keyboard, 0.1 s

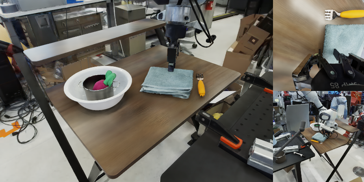R 129 341 628, -6 98 -20, -29 -21 -93, 46. Camera 368, -2 58 81, 100 3 0

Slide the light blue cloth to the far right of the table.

> a1 f1 w1 x40
